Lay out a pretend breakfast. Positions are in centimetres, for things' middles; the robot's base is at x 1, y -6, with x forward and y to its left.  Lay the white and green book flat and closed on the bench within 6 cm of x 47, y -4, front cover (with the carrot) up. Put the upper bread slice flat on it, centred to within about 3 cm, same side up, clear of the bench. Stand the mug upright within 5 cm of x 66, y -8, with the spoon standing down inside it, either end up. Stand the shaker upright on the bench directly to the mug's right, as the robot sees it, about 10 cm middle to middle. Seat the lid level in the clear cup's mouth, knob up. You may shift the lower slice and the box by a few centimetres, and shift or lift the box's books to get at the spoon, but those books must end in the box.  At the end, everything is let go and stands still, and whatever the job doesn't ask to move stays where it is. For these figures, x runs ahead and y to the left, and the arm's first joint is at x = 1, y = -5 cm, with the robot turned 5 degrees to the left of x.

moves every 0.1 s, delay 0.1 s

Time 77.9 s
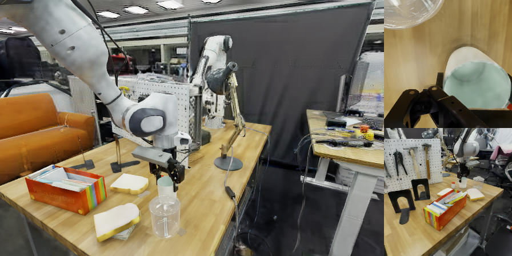C519 R480612399500600499414501551073e415473335

R507504511
R507503511
R506503509
R504503506
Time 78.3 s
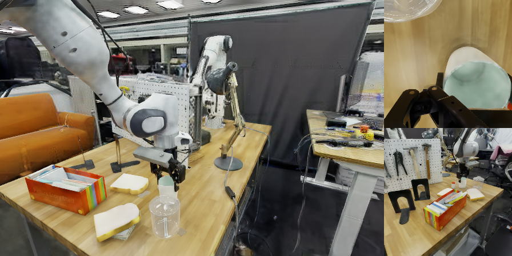C519 R482612401500600500414500551073e415474335

R502503503
R500502501
R499502500
R499502499
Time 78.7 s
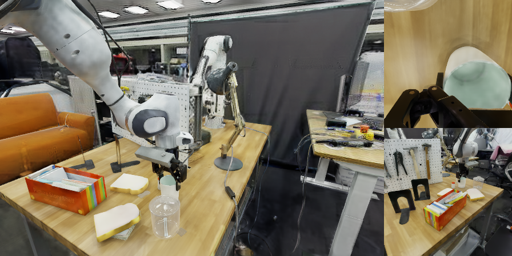C519 R482612402500600500414500551073e416475336

R499502499
R499502499
R499502499
R499502499
R499502499
R499502499
R499502499
R499502499500500501515
R499501499500500501515
R499501499500500501515
R500499500500500500510
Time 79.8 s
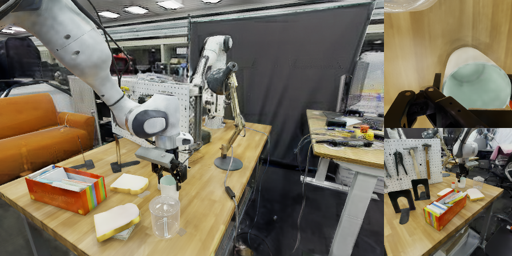C519 R482614401500600500414500551087e416475336

R502476502
R502454503
R498450506500492500496
R492453505499484500500
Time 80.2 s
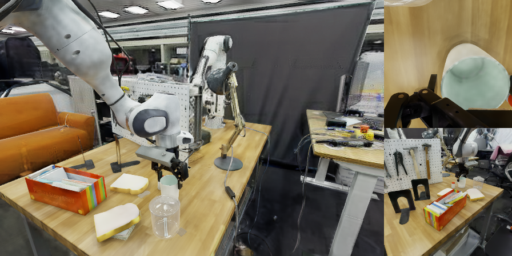C519 R483609404500600502413499550087e416474335

R489467505497477500492
R486481506497474500495
R485490508496473500492
R487494508497473500495
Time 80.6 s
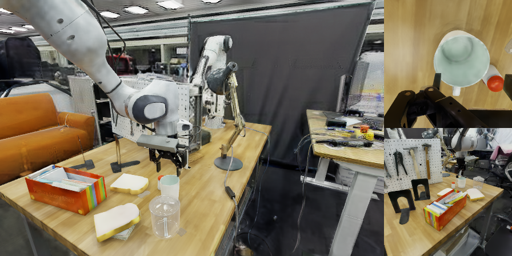C519 R480602408500600503404499528078e414471333

R489495509497472499492
R492496510497472499495
R493497510497472499492
R493498511497472499500
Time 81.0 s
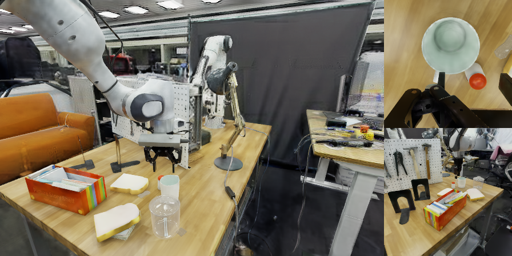C519 R476602413500600503400500501069e414471333

R494498510497474499492
R495498509497477499500
R497498507497480499500
R499497503497487499500
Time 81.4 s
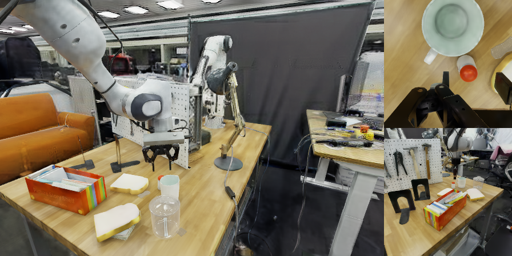C519 R473602417499600503403500477060e415472334

R500497502497488499500
R499497502497488499500
R498497503497486499500
R498497504497486499500
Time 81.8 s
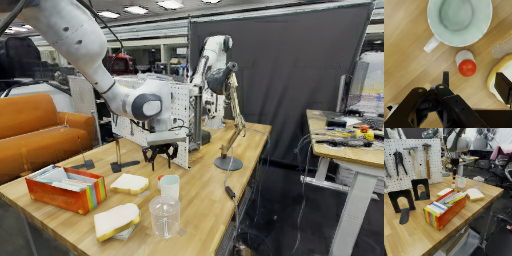C519 R472602419499600503406500466060e416473335

R499497501497489499500
R501497499497493499500
R502497497497496499500
R502496496496498499500
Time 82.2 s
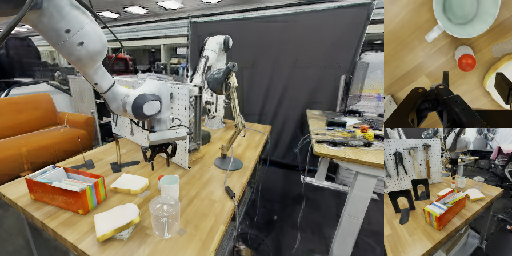C519 R471603421499600503409500458060e416474335

R502496495496498499500
R502496495497499499500
R502496497
R501497497
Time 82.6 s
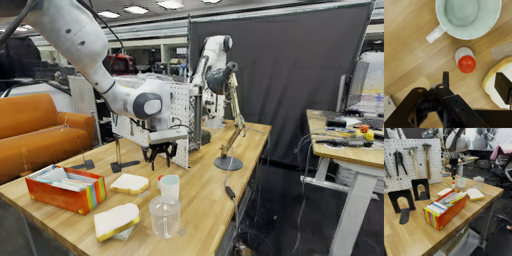C519 R472602420500600501410500457060e416474335

R500498498
R499498499
R498498499
R498498500
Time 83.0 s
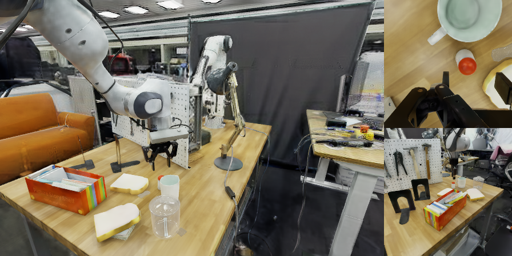C519 R472602419500600500410500457060e416474335

R499498499
hold
hold
hold
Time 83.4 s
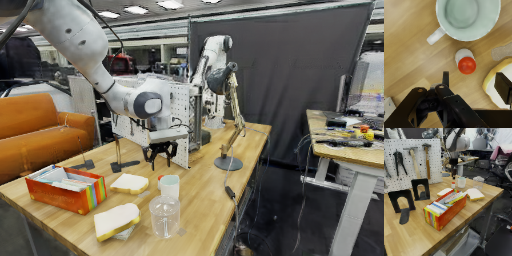C519 R472602420500600500409500458060e416474335

hold
hold
hold
hold
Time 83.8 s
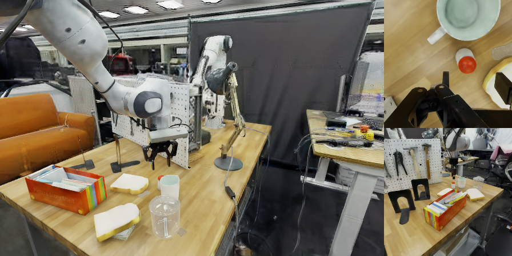C519 R472602420500600500409500458060e416474335

hold
hold
hold
hold
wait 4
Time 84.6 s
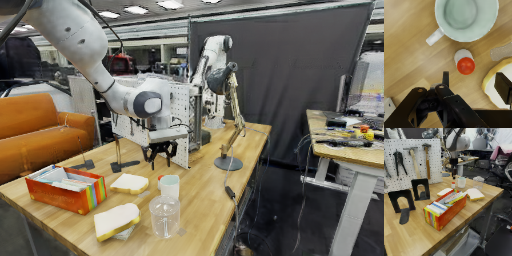C519 R472602419500600500409500458060e416474335

hold
R500512501
R500522501
R501531502
R502536505
R503534507
R503530508
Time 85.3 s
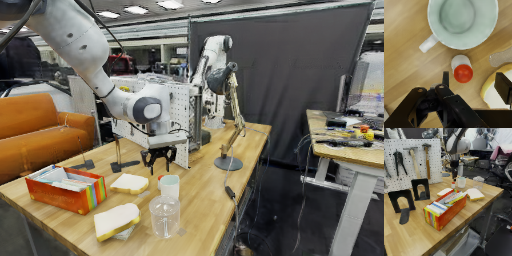C519 R471609417499600499409499458060e417476336

R504525510
R505521511
R505519511
R506518512
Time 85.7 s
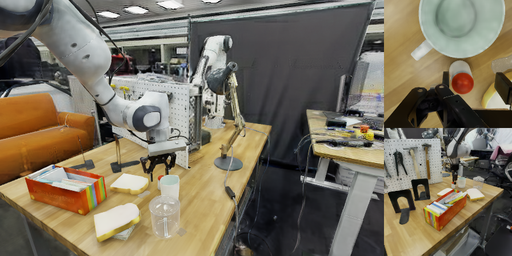C519 R470614416499600498409499458060e418479337

R506518512
R506518513
R506517513
R506514512
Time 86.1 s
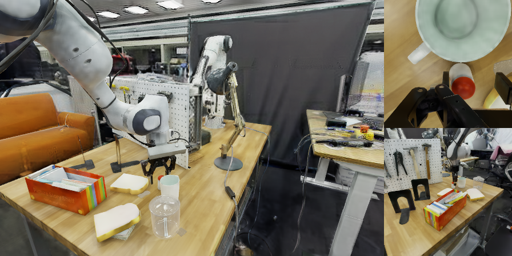C519 R470616416500600498409499458060e418480338

R506511512
R506509512
R506508512
R505508512
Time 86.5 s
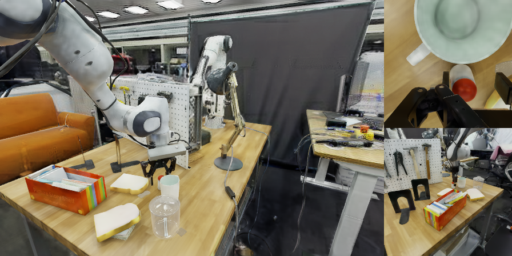C519 R471617417500600499410499457060e418482339

R504508510
R503507507
R502504504
R501501502
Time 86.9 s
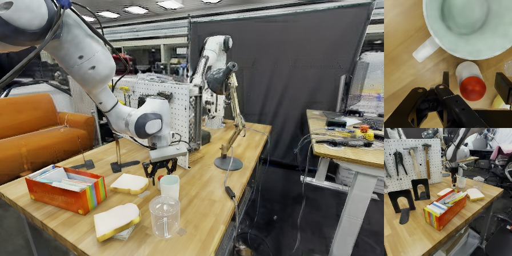C519 R472620419500600500409500457060e419484340

hold
R498498500
R498498499
R497498499
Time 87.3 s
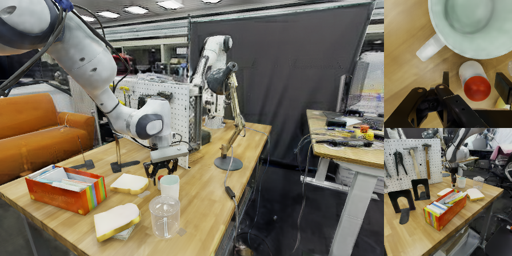C519 R472620420500600500409500458060e420485340

R498498498
R498498498
R499498498
R499498498
R499498498
R499498498
R499498498
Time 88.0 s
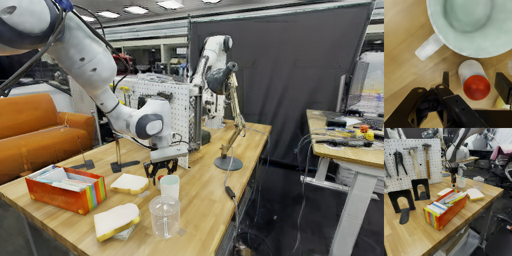C519 R472620420500600501409500458060e419485340

R499498498
R499499498
R499499497
R498499497
R498500497
R499500498
hold
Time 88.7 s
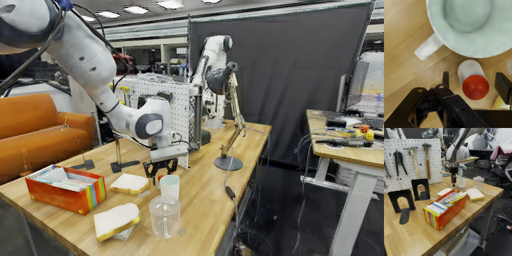C519 R472619420500600500409500458060e419484340

hold
hold
hold
R500500500499500500460
R500500500499500500460
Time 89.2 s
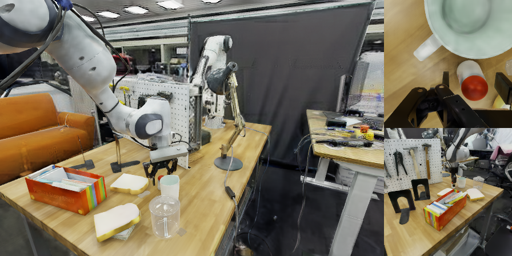C519 R472619419500600500409500458057e419484340

R500500500500500500460
R501500501500500500460
R501500501500500500462
R501500501500500500469
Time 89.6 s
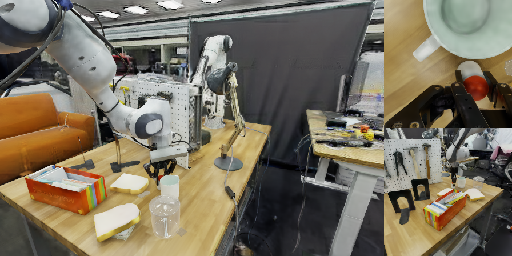C519 R472619419500600500409500458030e419484340

R501500501500500500470
R501500501500500500470
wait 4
R503481502
R505461502
R515444507
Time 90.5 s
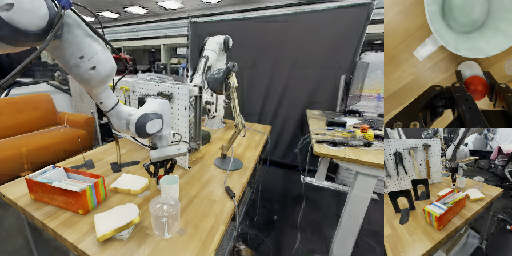C519 R472617420499600500409499458030e419482339

R525434510500501500490
R536433511500502499490
R543437511500503500490
R546453503500503500490
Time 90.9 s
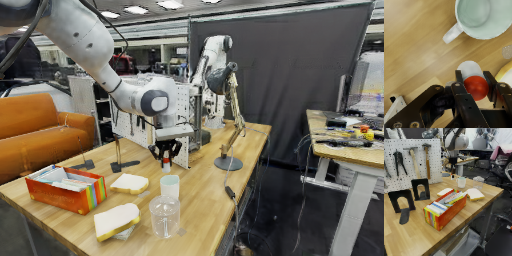C519 R480595423500600500409500459030e419477335

R547468496500503500490
R546479490500503500490
R534490493
R532498487500503500490
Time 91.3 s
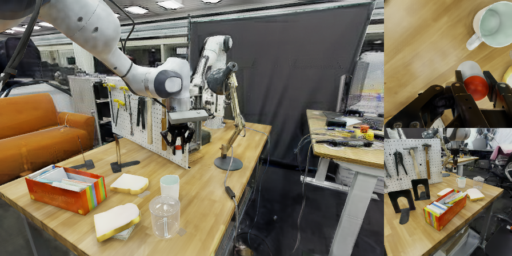C519 R492584420499600500408499462030e422476333

R532505482500503500490
R536509475500504499490
R530509480500503500490
R526516476500504500490
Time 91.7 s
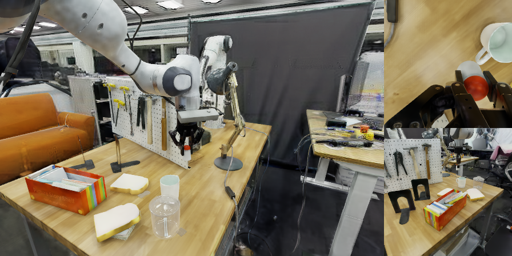C519 R501584414499600499406499465030e425476331

R521523473500504500490
R520529468500504499490
R515525475501503499490
R509530475502503498490
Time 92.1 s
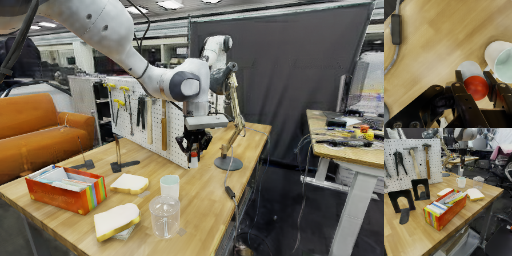C519 R506589405498600498405498468030e428477329

R503534475502503498490
R498540472502503498490
R497532476
R496532476501502499490
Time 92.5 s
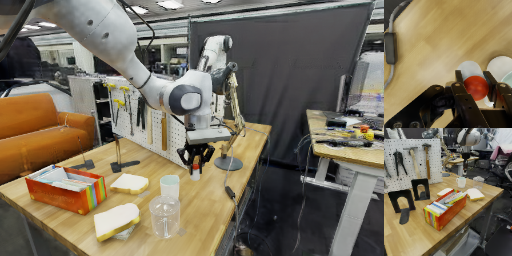C519 R506598398498600499404498470030e429477328

R495533477501502499490
R494534477502502498490
R495529481502502498490
R497528486502502498490
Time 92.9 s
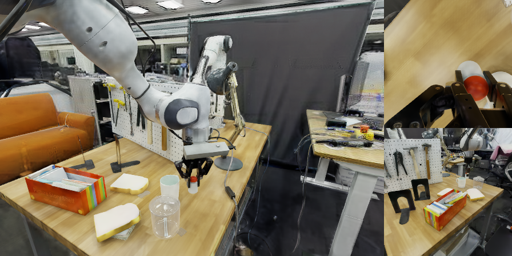C519 R504607392498600499404498472030e429477328

R499526491
R501525494
R502524496
R502522497
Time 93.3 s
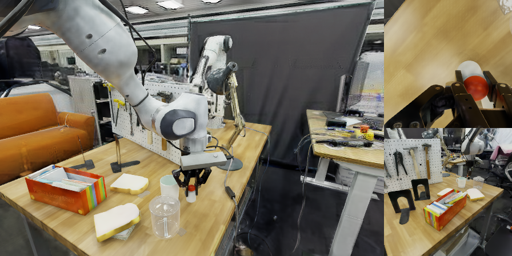C519 R503612389498600498404498473030e430478328

R502518498
R503516499
R503516500
R503516501
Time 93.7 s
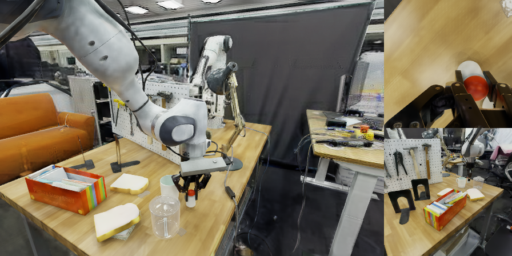C519 R503615389499600498404498473030e430480329

R503517501
R503514502
R503511503
R503509503
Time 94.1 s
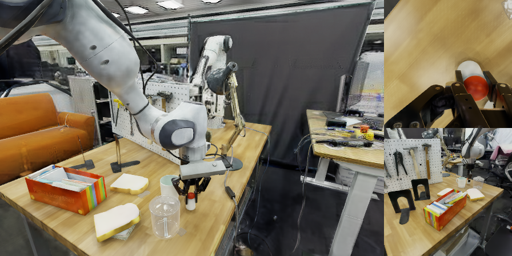C519 R502618388499600498404498473030e431481329

R503507504
R503507503
R502505501
R501503501
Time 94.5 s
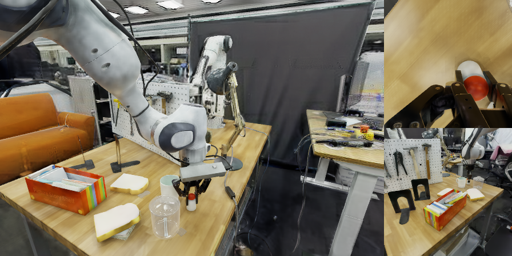C519 R503619389500600500404500474030e432481329

hold
hold
hold
hold
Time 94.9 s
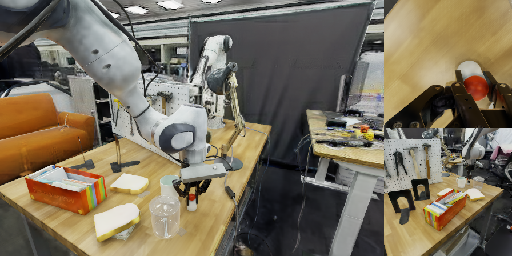C519 R503619389500600501404500474030e432482329

hold
R500500500499500500521
R500500500499500500521
R500500500499500500521
R500499500499500500514
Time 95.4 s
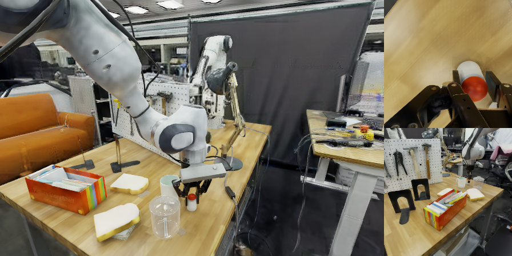C519 R503620389500600500404500474046e432482329

R501477501500500500505
R501457501
R498437499
R493423495499502501500
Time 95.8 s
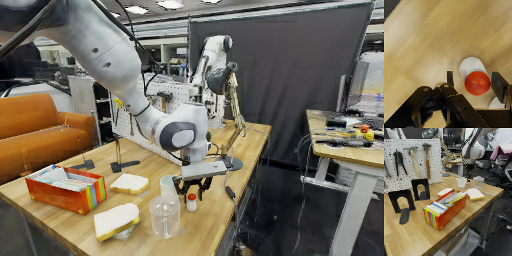C519 R505614391501600502404501473051e431479328

R477432492499505501500
R461448488500509500500
R447465486500511500500
R452480485499510500500
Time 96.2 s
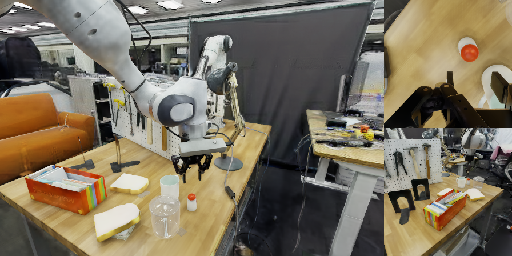C519 R498597394500600505402501478051e425468324

R452485485500511499500
R452487486501512499500
R448487486502513499500
R455487487502511499500
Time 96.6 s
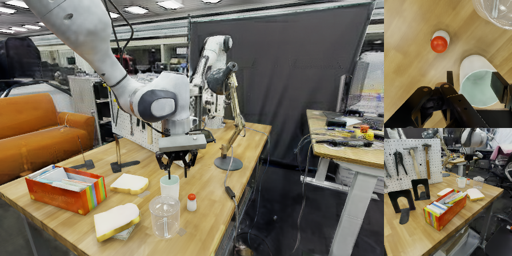C519 R487596394501600505401502485051e419462322

R453486487502512499494
R452486487503513499494
R448486487503514499500
R455487487503512500500
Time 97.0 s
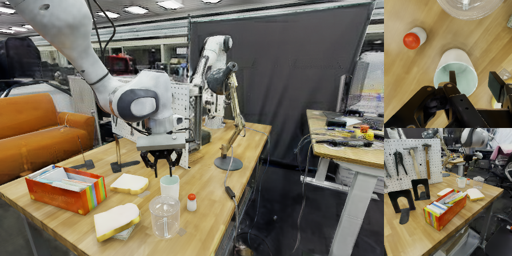C519 R475594394503600508400504494045e413457320

R454487487503512500500
R453487487503513500500
R449488488504514499500
R456489488503512500500
